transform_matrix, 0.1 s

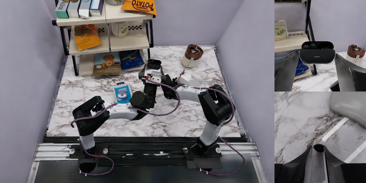R 373 -214 40, 66 -53 -54, -65 -76 -4, 21. L 328 -35 312, 91 -16 39, -18 -98 -1, 69. Camera -184 54 959, 50 -1 -86, -1 -100 1
right matrix: 0.385 -0.647 0.658 0.373 -0.374 -0.762 -0.529 -0.214 0.844 -0.043 -0.535 0.040; gripper: 0.021
left matrix: -0.381 -0.176 0.908 0.328 0.062 -0.984 -0.164 -0.035 0.923 -0.007 0.385 0.312; gripper: 0.069

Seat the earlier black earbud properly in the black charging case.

right matrix: 0.156 -0.671 0.725 0.396 -0.177 -0.741 -0.648 -0.211 0.972 -0.027 -0.234 0.053; gripper: 0.016
left matrix: -0.380 -0.176 0.908 0.328 0.061 -0.984 -0.165 -0.035 0.923 -0.007 0.385 0.312; gripper: 0.028
